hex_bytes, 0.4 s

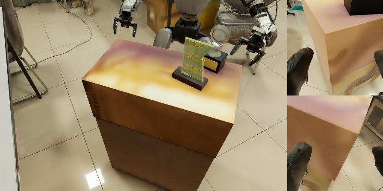R -101 531 879, -3 30 -95, -98 -17 -2, 79. L 393 532 678, -71 33 -62, -66 -1 75, 79. Camera 1321, -1 74 67, 100 2 0

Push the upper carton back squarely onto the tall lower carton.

done
